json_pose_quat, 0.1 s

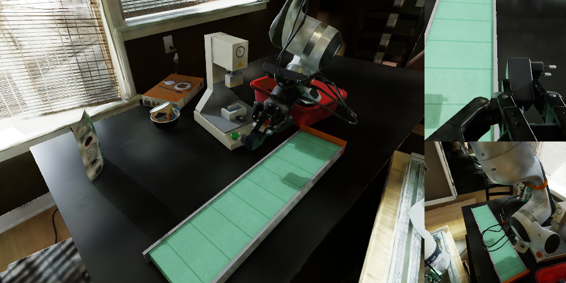R 451 -37 128, 16 77 -61, 99 -15 7, 28. Camera 191 502 535, 51 -63 -59, -80 -60 -4
{"arm": {"position": [0.451, -0.037, 0.128], "rotation": [0.263, -0.671, -0.597, -0.352], "gripper": 0.028}}

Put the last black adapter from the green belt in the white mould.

{"arm": {"position": [0.478, -0.120, 0.135], "rotation": [0.276, -0.689, -0.567, -0.357], "gripper": 0.000}}
